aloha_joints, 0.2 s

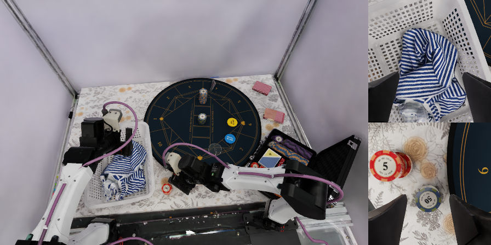R joints 61 89 47 -7 0 1, 181 23 61, 33 58 -74, 87 -50 -1, 60. L joints -9 67 58 -37 7 4, 306 245 185, 67 -22 -71, -28 -96 3, 88. Camera -101 15 930, 54 -3 -84, -9 -100 -2
[-0.153, 1.169, 1.014, -0.651, 0.125, 0.075, 1.00, 1.064, 1.548, 0.821, -0.115, 0.003, 0.019, 0.68]

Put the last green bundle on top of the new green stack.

[-0.153, 1.169, 1.014, -0.651, 0.125, 0.075, 1.00, 1.065, 1.591, 0.759, -0.008, 0.004, 0.020, 0.68]
